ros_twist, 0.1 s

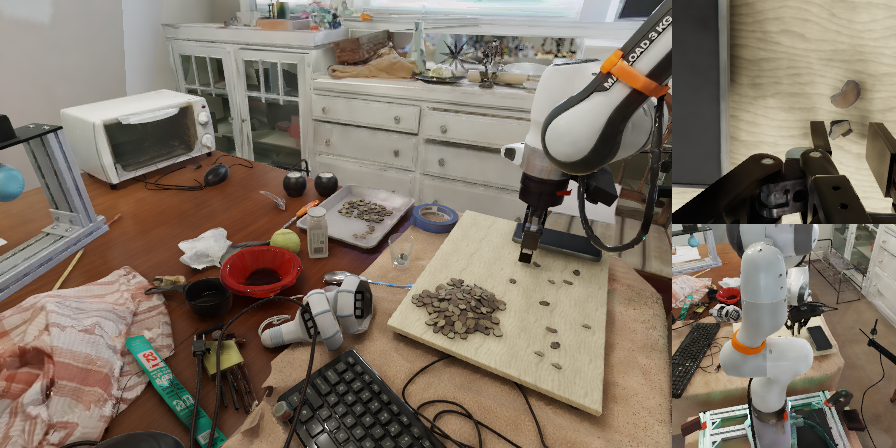R 402 -194 62, -3 0 -100, -8 100 0, 27. Camera 382 535 501, 46 -73 -51, -85 -53 0

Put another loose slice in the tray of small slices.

twist: {linear: {x: -0.003, y: -0.002, z: -0.011}, angular: {x: 0.00, y: 0.00, z: 0.00}}
gripper: {position: 0.027}
